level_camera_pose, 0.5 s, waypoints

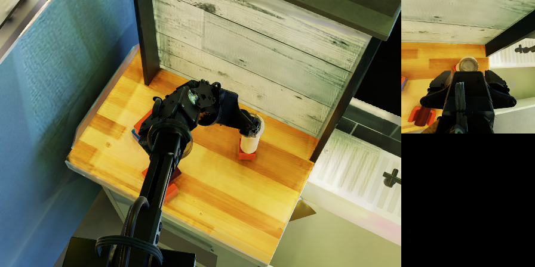R 52 674 323, 47 83 29, 82 -29 -50, 52. Camera 843, 0 91 41, 100 0 0
R513669331547583529582471450052

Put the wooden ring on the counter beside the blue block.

R520680334547583528582470450052
